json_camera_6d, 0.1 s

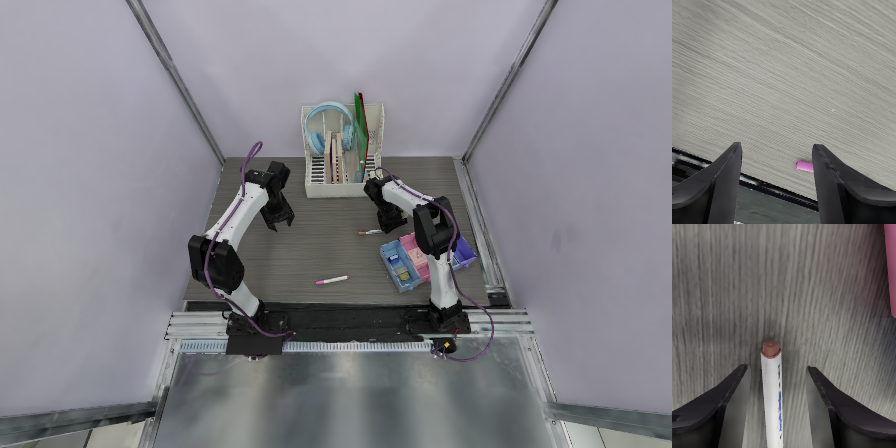R 207 12 1062, 43 45 78, 9 84 -53, 35. L -188 3 927, -9 33 94, 87 -43 24, 42. Camera 966, -3 -50 -86
{"right": {"position": [0.207, 0.012, 1.062], "rotation": [0.896, -0.298, -0.328, 0.086, 0.843, -0.531], "gripper": 0.035}, "left": {"position": [-0.188, 0.003, 0.927], "rotation": [-0.487, -0.836, 0.253, 0.869, -0.434, 0.236], "gripper": 0.042}}

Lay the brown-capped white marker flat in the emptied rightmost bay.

{"right": {"position": [0.204, 0.011, 1.071], "rotation": [0.898, -0.303, -0.318, 0.105, 0.851, -0.514], "gripper": 0.036}, "left": {"position": [-0.188, 0.003, 0.927], "rotation": [-0.487, -0.837, 0.251, 0.869, -0.435, 0.235], "gripper": 0.041}}
